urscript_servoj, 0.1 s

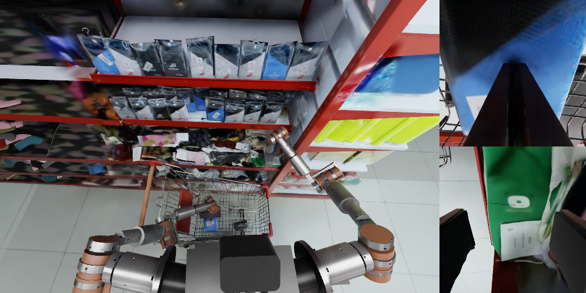R joints -45 75 61 -70 23 105 -54, 546 -264 394, 8 -15 -99, 99 -8 9, 50. L joints -104 -106 146 -38 -20 62 -61, 250 108 68, -24 -2 -97, 2 -100 2, 0. Camera 25 55 1538, 48 -2 -88, -4 -100 0
servoj([-0.7862, 1.3140, 1.0701, -1.2229, 0.3946, 1.8379, -0.9357]) # right
rq_move(77) # right
servoj([-1.8206, -1.8477, 2.5476, -0.6604, -0.3502, 1.0905, -1.0615]) # left
rq_move(255) # left

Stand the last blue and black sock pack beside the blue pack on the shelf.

rq_move(78) # right
servoj([-1.8192, -1.8461, 2.5476, -0.6641, -0.3495, 1.0909, -1.0624]) # left
